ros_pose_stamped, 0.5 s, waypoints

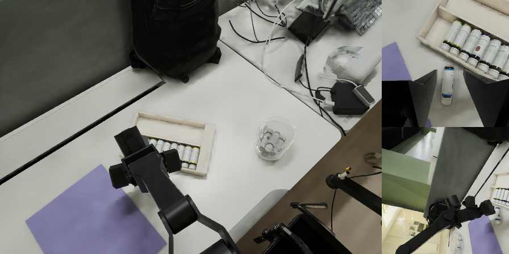R 458 -89 64, 41 -15 -90, -39 -92 -3, 43. Camera 155 2 772, 39 -34 -85, -66 -75 0
pose: {position: {x: 0.4582, y: -0.0895, z: 0.0640}, orientation: {x: 0.955, y: -0.196, z: 0.222, w: 0.032}}
gripper: {position: 0.0428}

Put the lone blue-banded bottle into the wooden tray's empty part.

pose: {position: {x: 0.4336, y: -0.0800, z: 0.0610}, orientation: {x: 0.954, y: -0.214, z: 0.206, w: 0.044}}
gripper: {position: 0.0426}
